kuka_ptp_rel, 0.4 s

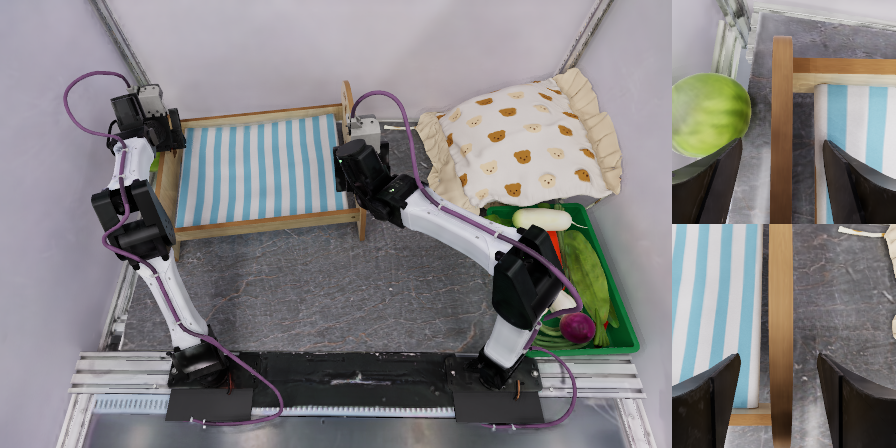R joints 45 101 84 -16 34 19, 405 -16 208, 88 11 -46, 13 -99 1, 64. L joints 21 129 110 -21 12 9, 576 489 122, 78 7 -62, 11 -99 2, 65. Camera -161 9 949, 50 3 -87, 1 -100 -3

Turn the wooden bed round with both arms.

R: PTP_REL {A1 0.09, A2 0.14, A3 0.41, A4 -0.36, A5 0.21, A6 0.15}
R: GRIP(0.0)
L: PTP_REL {A1 -0.38, A2 -0.12, A3 -0.33, A4 0.41, A5 -0.12, A6 -0.02}
L: GRIP(0.0)
